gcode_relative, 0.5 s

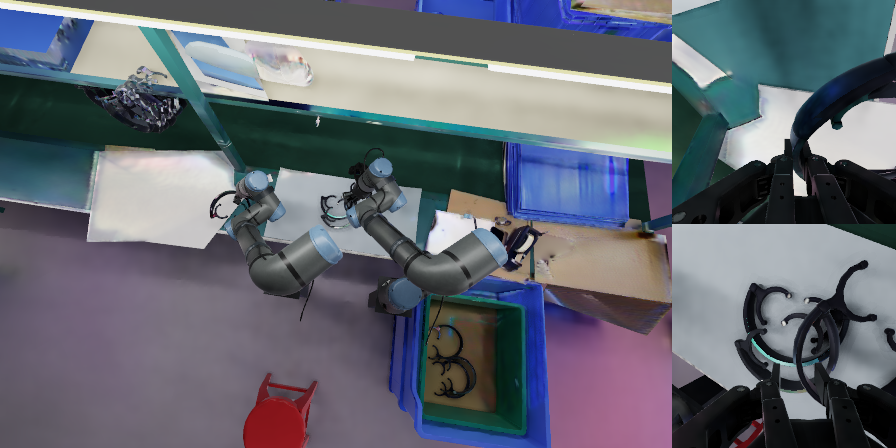R 370 9 132, -12 31 -94, 41 -85 -33, 35. L 322 501 152, 10 51 -86, -97 22 2, 10. Camera -108 0 1429, 27 4 -96, 16 -99 0

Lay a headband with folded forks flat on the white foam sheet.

T1 G91 G1 X0.0 Y0.0 Z0.0 A0.0 B0.0 C0.0 S34.3
T2 G91 G1 X3.3 Y135.7 Z-25.2 A0.7 B-0.1 C4.0 S0.0
